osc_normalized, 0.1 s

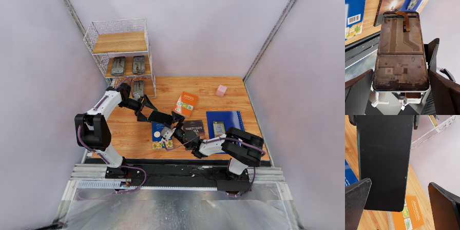R 265 46 178, 70 71 5, 44 -49 75, 84. L 281 142 200, -2 -83 -56, 46 -51 73, 76. Camera -114 11 864, 51 2 -86, 2 -100 -1

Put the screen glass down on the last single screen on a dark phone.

[-0.038, -0.029, -0.009, -0.015, 0.014, 0.012, -1.00, 0.037, 0.012, 0.002, 0.023, -0.022, 0.011, -0.45]
